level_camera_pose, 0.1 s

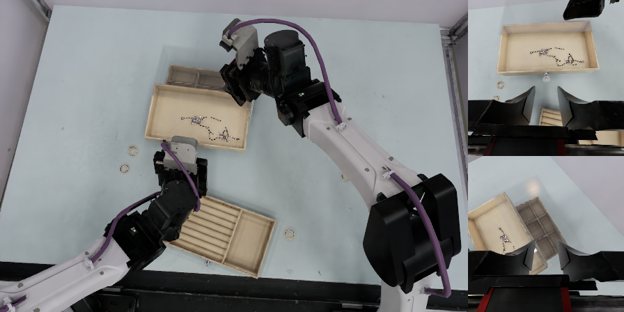R -4 629 364, -67 50 55, 63 -2 78, 50. L -98 666 180, 14 43 89, 99 1 -16, 50. Camera 753, 0 96 28, 100 0 0
R499657341433550555563498578050 L475666295514543589599501484050

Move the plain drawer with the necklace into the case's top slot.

R501664339436556552563500578050 L476667299514544589599501484050
